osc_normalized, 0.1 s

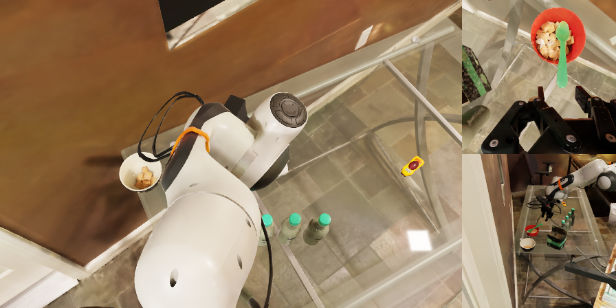R 676 -115 126, 20 24 -95, 89 -45 7, 52. Camera 266 -104 958, 45 1 -89, 2 -100 -1

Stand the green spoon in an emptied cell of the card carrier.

[0.014, -0.001, -0.012, 0.007, -0.004, -0.011, -0.17]
